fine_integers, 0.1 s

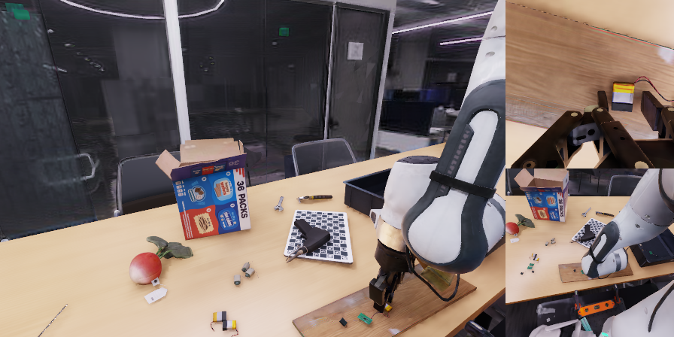R 343 14 27, 3 1 -100, -16 99 0, 40. Camera 106 480 506, 83 -46 -32, -49 -87 -2
34256,1369,2687,-2543,31043,63,3969

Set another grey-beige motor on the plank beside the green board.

34341,1562,5416,-2462,31053,53,4031
